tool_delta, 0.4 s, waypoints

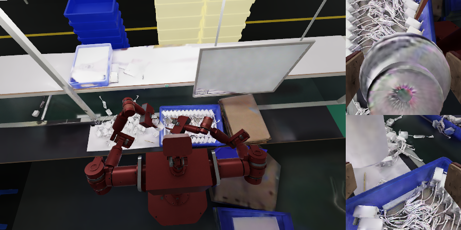R -36 1158 552, -73 52 44, 48 -7 88, 74. L -133 1114 542, 49 87 -4, -6 -1 -100, 64. Camera 1401, -1 88 47, 100 1 0

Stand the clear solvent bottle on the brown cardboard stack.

R520458507509509494500 L499500499500500500460
